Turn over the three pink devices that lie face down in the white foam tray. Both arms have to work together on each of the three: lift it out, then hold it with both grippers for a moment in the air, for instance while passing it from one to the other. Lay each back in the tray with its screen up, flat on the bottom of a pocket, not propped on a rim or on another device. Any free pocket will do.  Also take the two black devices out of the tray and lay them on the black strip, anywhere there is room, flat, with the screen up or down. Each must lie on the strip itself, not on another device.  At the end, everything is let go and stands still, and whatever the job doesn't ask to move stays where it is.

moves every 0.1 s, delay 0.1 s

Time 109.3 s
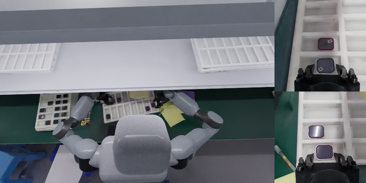C568 R534838352470595493479500598058e613737289 L438838363539592508520500402061e378752277

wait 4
L499501500
L499503501
L499503501499500500478
L501502500499500500478
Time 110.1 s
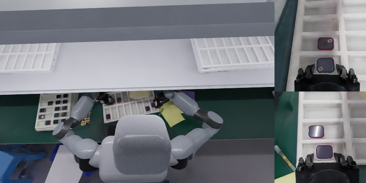C568 R534838352470595493479500598058e613737289 L438839363539592508520500402057e378752276

L501500500500500500485
L501500500500500500489
L500500500500500500489
L500500500500500500489
R500497501 L500496500
R501493501 L500491500
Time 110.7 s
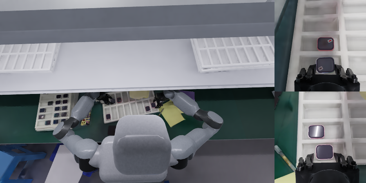C568 R534838352470595493479500598058e613737289 L438839363539592508520500402050e378752277

R502489501 L500486501
R503486502 L500484502
R503485502 L501484502
R503486502 L501484501
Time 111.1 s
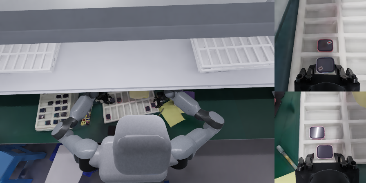C568 R535834352470595493479501598058e614736288 L438834363539592508520500402050e377750277

R503486502 L500485499
R504485500 L500485497
R505484500500500501500 L500485495
R505485500 L501485495
